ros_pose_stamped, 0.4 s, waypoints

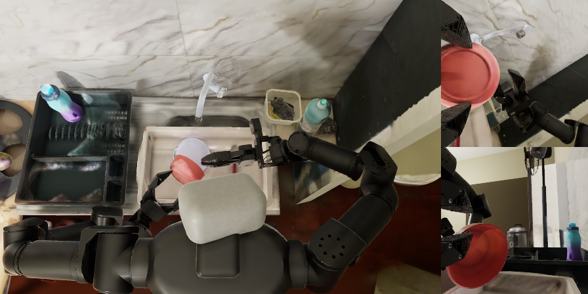R 307 55 211, -16 98 8, -3 7 -100, 29. L 257 134 168, 69 -70 18, -54 -66 -53, 80. Camera 28 -10 1215, 31 1 -95, 1 -100 -1
right_pose: {position: {x: 0.3068, y: 0.0545, z: 0.2114}, orientation: {x: -0.677, y: -0.047, z: 0.067, w: 0.731}}
right_gripper: {position: 0.0293}
left_pose: {position: {x: 0.2570, y: 0.1343, z: 0.1682}, orientation: {x: 0.498, y: -0.403, z: 0.763, w: 0.088}}
left_gripper: {position: 0.0804}

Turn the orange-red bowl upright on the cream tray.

right_pose: {position: {x: 0.3038, y: 0.1004, z: 0.2140}, orientation: {x: -0.684, y: -0.044, z: 0.062, w: 0.726}}
right_gripper: {position: 0.0307}
left_pose: {position: {x: 0.2568, y: 0.1344, z: 0.1679}, orientation: {x: 0.497, y: -0.403, z: 0.763, w: 0.088}}
left_gripper: {position: 0.0676}
